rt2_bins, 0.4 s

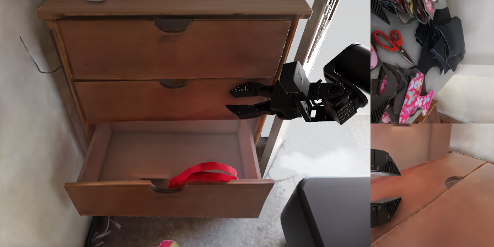R 385 -327 -59, 73 -50 -47, -33 -85 40, 38. L 371 436 200, 73 -34 -59, -42 -91 0, 108. Camera 518 222 409, 0 -70 -71, -100 0 1

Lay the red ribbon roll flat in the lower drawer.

0 143 166 123 143 133 147 142 128 128 128 128 128 128 0
